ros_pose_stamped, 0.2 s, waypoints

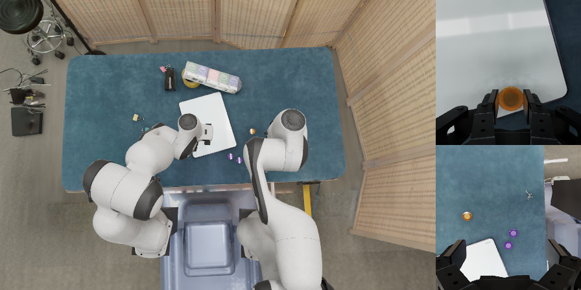R 329 -252 308, -2 1 -100, -100 3 2, 85. L 390 61 48, -1 -1 -100, -100 3 1, 27. Camera 101 -50 1427, 19 0 -98, 3 -100 0
right_pose: {position: {x: 0.3288, y: -0.2516, z: 0.3082}, orientation: {x: 0.697, y: -0.717, z: -0.010, w: 0.001}}
right_gripper: {position: 0.0849}
left_pose: {position: {x: 0.3901, y: 0.0614, z: 0.0485}, orientation: {x: 0.697, y: -0.717, z: 0.003, w: 0.008}}
left_gripper: {position: 0.0266}

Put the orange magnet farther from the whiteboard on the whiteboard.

left_pose: {position: {x: 0.3962, y: 0.0581, z: 0.0333}, orientation: {x: 0.698, y: -0.716, z: -0.005, w: 0.001}}
left_gripper: {position: 0.0000}
